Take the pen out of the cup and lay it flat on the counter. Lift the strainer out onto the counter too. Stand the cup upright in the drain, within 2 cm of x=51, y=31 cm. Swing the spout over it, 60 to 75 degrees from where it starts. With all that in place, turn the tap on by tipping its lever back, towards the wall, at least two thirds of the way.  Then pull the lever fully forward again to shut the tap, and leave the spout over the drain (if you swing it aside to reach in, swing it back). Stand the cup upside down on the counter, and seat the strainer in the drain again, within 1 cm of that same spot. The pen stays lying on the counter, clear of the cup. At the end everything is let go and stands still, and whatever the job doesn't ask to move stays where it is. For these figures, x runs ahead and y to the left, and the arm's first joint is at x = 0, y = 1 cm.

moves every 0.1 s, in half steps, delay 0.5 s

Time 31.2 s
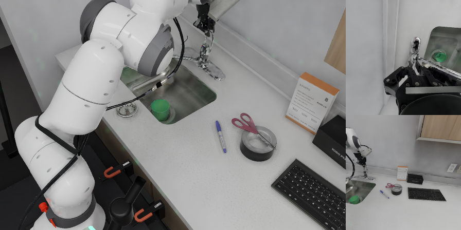C549 R534703528514598515430520432021e476620411

R491506497
R491506497
R491506497
R493504499
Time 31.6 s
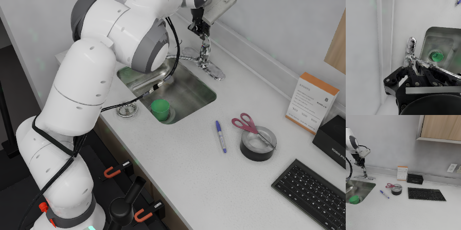C549 R530704525514598515430520432021e474616408

R493504499
R493504499
R494482500499500501505
R497460503499500501505
R489452465496504513540
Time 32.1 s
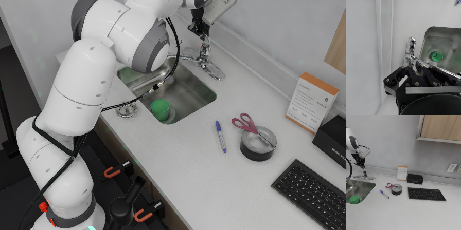C549 R530704525513598515429520432021e474615408

R482464423496508524540
R471500391500508533540
R461524384501508534540
R443560406505506527540
R438576428510502518532
R430594446514500511524
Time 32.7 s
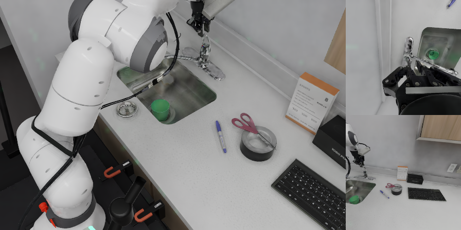C549 R527697515502599512425509435042e472611402

R435596450516500509515
R444600461513502507506
R448606468510500507500
R460614487506500503500
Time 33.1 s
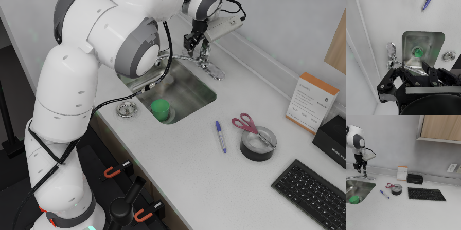C549 R518707497485598515422497438072e469604392

R472622498
R482626510
R486624515498500496500
R486608520497500494500
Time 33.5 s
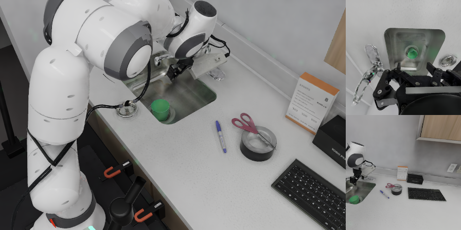C549 R504732488478595523422497438087e471605391

R480594528496500493500
R478564529494500495500
R482544525496500496500
R496514513
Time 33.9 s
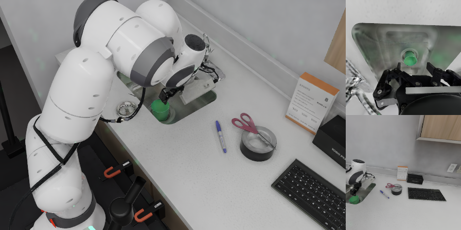C549 R499756488478595523422497438087e479613398

R504504504
R507498498
R503498500
hold
